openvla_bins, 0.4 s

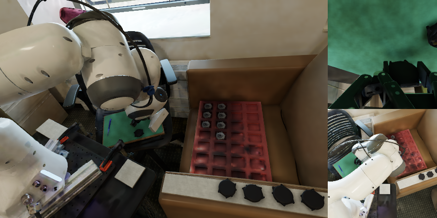R -157 66 1065, -42 36 83, -50 67 -54, 46. Camera 545, -19 -68 -71

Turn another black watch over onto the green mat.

129 133 136 130 126 129 17
